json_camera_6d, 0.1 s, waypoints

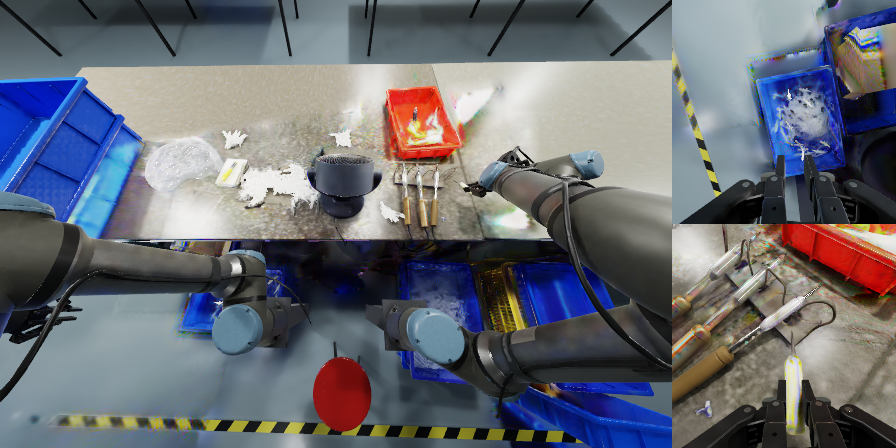R 544 -148 770, -33 -1 94, 73 -63 25, 17. L -838 285 597, 2 37 93, 24 -90 36, 22. Camera 758, -1 -37 -93
{"right": {"position": [0.544, -0.148, 0.770], "rotation": [-0.595, -0.774, -0.217, 0.732, -0.634, 0.252], "gripper": 0.017}, "left": {"position": [-0.838, 0.285, 0.597], "rotation": [-0.971, -0.214, 0.102, 0.237, -0.903, 0.357], "gripper": 0.022}}

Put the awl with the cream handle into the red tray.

{"right": {"position": [0.544, -0.160, 0.743], "rotation": [-0.597, -0.772, -0.219, 0.731, -0.636, 0.248], "gripper": 0.000}, "left": {"position": [-0.838, 0.285, 0.597], "rotation": [-0.971, -0.219, 0.098, 0.240, -0.902, 0.358], "gripper": 0.022}}
